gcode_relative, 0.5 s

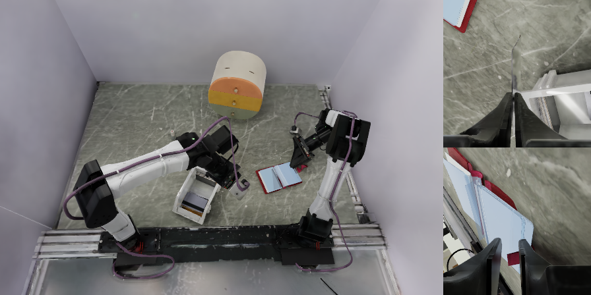R 291 -312 20, -25 76 -61, 18 -58 -80, 18. L 169 -32 166, -11 -55 -83, -70 64 -33, 1. Camera -175 35 938, 51 -5 -86, -3 -100 4

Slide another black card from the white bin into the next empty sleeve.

T1 G91 G1 X0.0 Y0.0 Z0.0 A0.0 B0.0 C0.0 S19.5
T2 G91 G1 X18.7 Y-58.5 Z1.3 A-6.8 B-7.3 C-8.6 S0.0
